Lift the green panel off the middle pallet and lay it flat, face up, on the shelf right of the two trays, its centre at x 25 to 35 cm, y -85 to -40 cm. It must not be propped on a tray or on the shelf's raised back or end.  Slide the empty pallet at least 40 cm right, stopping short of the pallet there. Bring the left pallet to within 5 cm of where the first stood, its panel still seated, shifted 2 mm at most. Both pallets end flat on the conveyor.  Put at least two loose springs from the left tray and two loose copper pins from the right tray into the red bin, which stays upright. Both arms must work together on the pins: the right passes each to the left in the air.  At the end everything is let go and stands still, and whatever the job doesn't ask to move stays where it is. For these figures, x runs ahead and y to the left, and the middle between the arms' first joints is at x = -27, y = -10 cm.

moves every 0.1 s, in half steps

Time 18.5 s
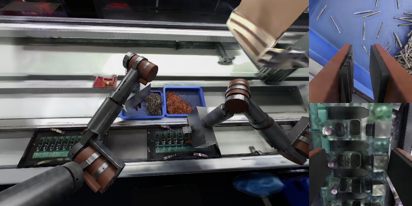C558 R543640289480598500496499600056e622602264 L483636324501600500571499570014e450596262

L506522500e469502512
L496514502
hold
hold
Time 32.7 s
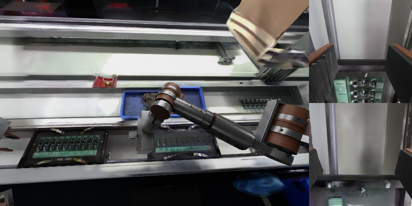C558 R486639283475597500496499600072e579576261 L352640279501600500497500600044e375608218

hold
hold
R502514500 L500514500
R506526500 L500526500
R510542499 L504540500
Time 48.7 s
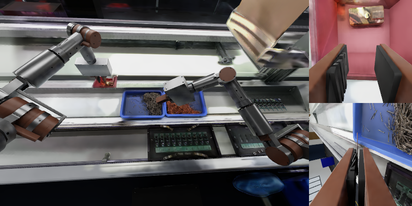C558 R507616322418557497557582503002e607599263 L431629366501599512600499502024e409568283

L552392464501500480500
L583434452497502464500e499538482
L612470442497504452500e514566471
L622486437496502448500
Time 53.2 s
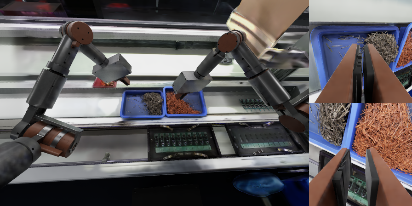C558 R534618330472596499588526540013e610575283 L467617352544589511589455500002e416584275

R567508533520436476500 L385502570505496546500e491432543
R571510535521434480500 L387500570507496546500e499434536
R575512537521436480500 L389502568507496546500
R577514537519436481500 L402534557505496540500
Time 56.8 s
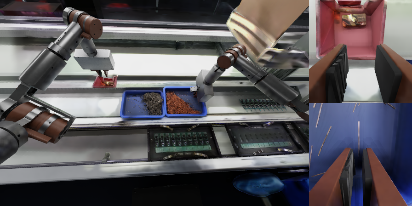C558 R567642350499598517507483598007e626575287 L437618365499598518600500503024e414572282

R500504502
R500504500
hold
hold
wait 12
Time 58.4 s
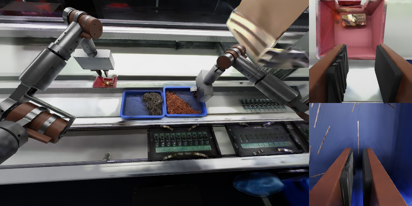C558 R567643350499598517507483598007e626575287 L437618365499598518600500503024e414572282

R500500500500500500495
R500500500500500500495
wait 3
R500492500
R500486498
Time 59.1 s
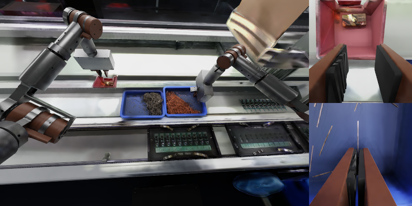C558 R567642350500599517507483598002e626575287 L437618365499598518600500503024e414572282

R500472496
R502458494
R502466498
R500478500
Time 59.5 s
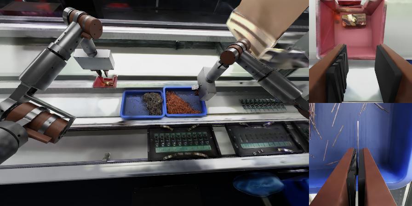C558 R567637348499599517506483598002e627573287 L437618365499598518600500503024e414572282

R500488498
hold
hold
hold
R498482498 L517498489499500490500
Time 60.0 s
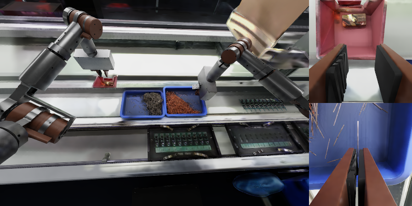C558 R567635348500599517506483598002e627573288 L437618365499598518600500503024e414572282

R498462494 L537494479499502482500
R477446484492516505500 L571490461496502466500
R456440475485532511500 L600488443493504454500
R432456471479546518500 L610488438494504450500
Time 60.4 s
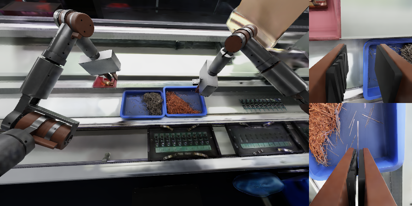C558 R561624344496600509525492597002e622568289 L455616354528595514596471501024e416581277

R419474468473558520500 L614486436494504446500
R413482462469560520500 L612486434492504446500
R411486462470560522500 L612486434492504448500e559562452
R411486462470558526500 L614486434492506448500e568560447
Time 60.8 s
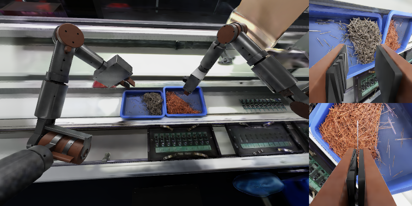C558 R543619336479598492565520573002e610567287 L479612340564577507577436500024e425594268

R411488462470554530500 L614484436492504446500
R415492464471550540500 L601500453495502460500
R417494466473548548500 L588520468496502476500
R419496468475546548500 L559520482497502488500
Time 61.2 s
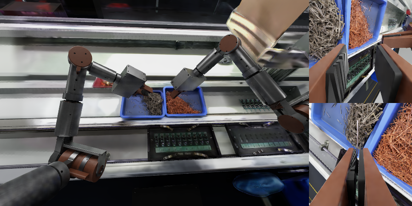C558 R523617329445583487575555537002e608579280 L500612331582558504558418501024e435602258

R421500464475546548500e488604421 L532518494
R431500467479540542500e480590417 L514510499e482502501
R442504470480532533500 L504502500e472502504
R460502479486522523500
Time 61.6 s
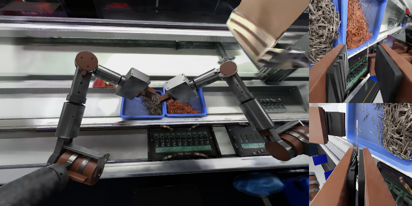C558 R509616324421562496561579507002e606596265 L503614331582557503557418501024e434603258

R479502483491512513500
R492502495496506506500
hold
hold
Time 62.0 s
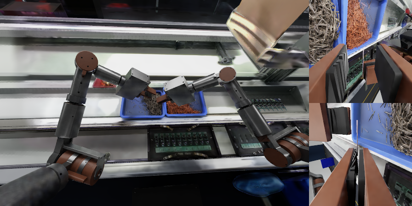C558 R507617323418558498558582502002e605599261 L503614331582557503557418501024e434603258

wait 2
L514508503500500500495
L529516506500500500495
L528516502500502500495
L524514500500502500495
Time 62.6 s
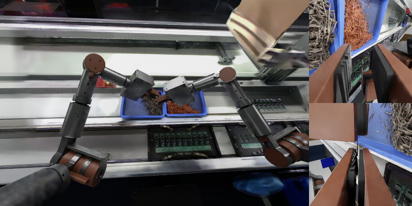C558 R507617323418558498558582502002e605599261 L507617331582557503557418501018e436603258

L512508501500500500495e488502501
L502502500500500500495e484502501
L498502498500500502495
L500500500500500500495
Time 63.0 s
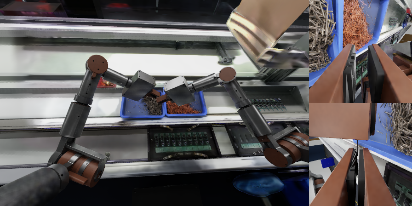C558 R507616323418558498558582502002e605599261 L509618331582557503557418501009e435603258

L500500500500500500495
L500500500500500500495
hold
hold
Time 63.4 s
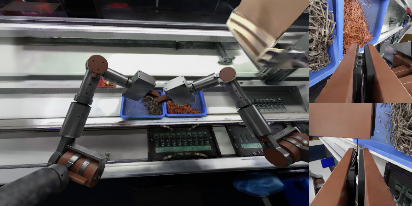C558 R507616323418558498558582502002e605599261 L509618331582557503557418501003e435603258

hold
R500500498500500500529
R500500500500500500529 L500500500500500500508
R500500500500500500511
hold
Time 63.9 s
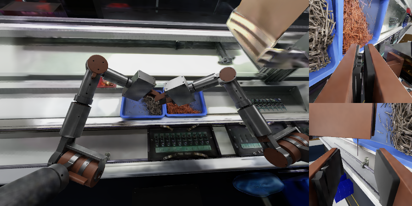C558 R507616323418558498558582502030e605599261 L509618331582557503557418501003e434603258

hold
hold
R516488497 L482490501
R534476496 L466480502
R548470474 L439486522503498516500
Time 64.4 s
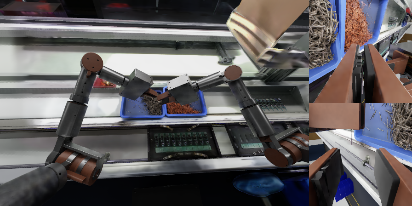C558 R512612321418557497557582503030e607601261 L503616332581559503559419501003e432601260

R557470452 L415494542504496530500
R541478457 L396498558507496538500
R526490472 L389502568507496544500
R511494489 L383502573507496548500
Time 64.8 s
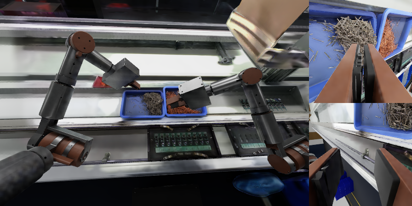C558 R519608313418557498557582503030e612606257 L484616343563577507577436500003e423593269

R504502498 L385502570507496548500
L387502570507496546500
L383502571505496546500
L385502568505496546500
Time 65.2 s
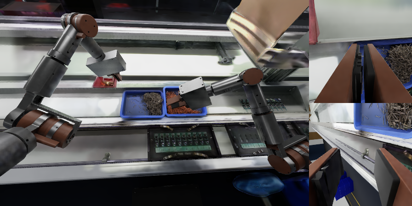C558 R519608313418557498557582503030e612606257 L456618359527595513596472501003e417577280

L385500568507496546500e500436532
L400534555507496540500e507462518
L417566544504496532500
L451588518501500516500
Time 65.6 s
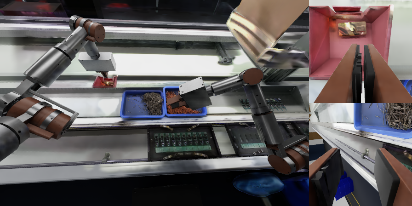C558 R519608313418557498557582503030e612606257 L436626371501598518600498503003e417569284

L482598497
L494590494
L498580494
L500556498
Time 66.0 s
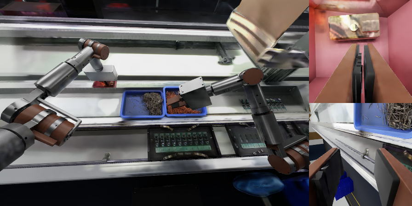C558 R520608313418557498557582503030e612606257 L434646371500598518600499503003e418574282

L500538498
L500518498
hold
hold
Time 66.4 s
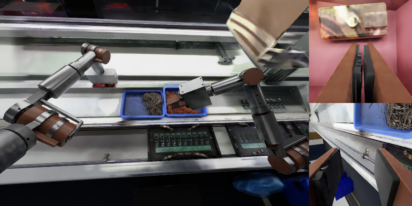C558 R520608313418557498557582503030e612606257 L434650371500598518600499503003e419574281

hold
L498500500500500500527
L498500500500500500527
L500500500500500500509
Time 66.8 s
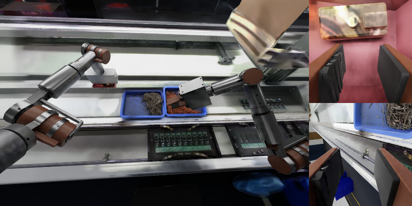C558 R520608313418557498557582503030e612606257 L434650371500598518600499503030e419574281

hold
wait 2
L500478500
L500458500
L506420494
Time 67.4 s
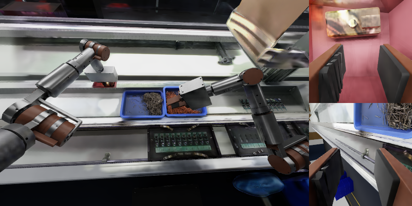C558 R520608313418557498557582503030e612606257 L434643370500598517600500502030e417574281

L511388485
L515396483
L516410477
L513438483
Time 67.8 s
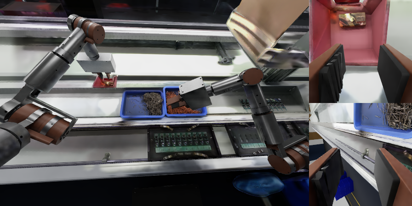C558 R520608313418557498557582503030e612606257 L437622365500598518600500502030e415573282

L507464491e510498501
L504482498e512500501
L504496500
hold
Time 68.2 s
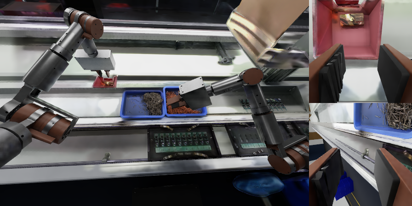C558 R520608313418557498557582503030e612606257 L438619364500598518600499503030e416573282

hold
hold
hold
hold
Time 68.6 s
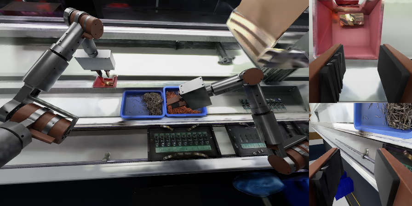C558 R520608313418557498557582503030e612606257 L438619364500598518600499503030e416573282

hold
hold
hold
hold
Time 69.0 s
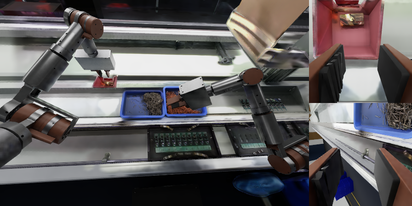C558 R520608313418557498557582503030e612606257 L438619364500598518600499503030e416573282

hold
hold
hold
hold
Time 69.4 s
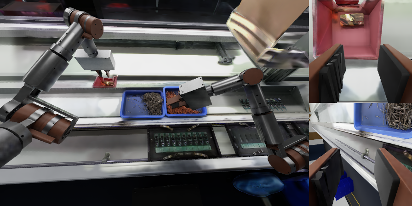C558 R520608313418557498557582503030e612606257 L438619364500598518600499503030e416573282

done
